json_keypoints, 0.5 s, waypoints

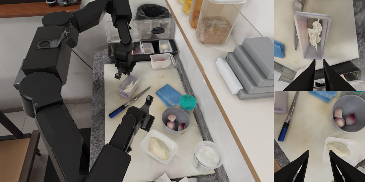R 350 -182 166, 23 35 -91, 82 -57 -1, 50. L 302 168 140, 10 15 -98, -86 51 -1, 19. Camera 266 -625 922, 7 64 -77, 99 -12 0
{"right": {"points": [322.3, -224.8, 274.7, 321.7, -162.6, 166.3, 379.2, -202.2, 165.8]}, "left": {"points": [290.8, 150.2, 258.4, 285.7, 177.6, 140.1, 318.9, 157.8, 140.4]}}

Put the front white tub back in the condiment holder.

{"right": {"points": [323.8, -227.0, 273.7, 323.3, -164.5, 165.4, 380.9, -204.6, 164.7]}, "left": {"points": [281.2, 115.6, 252.2, 276.8, 144.1, 134.1, 309.6, 121.8, 134.1]}}
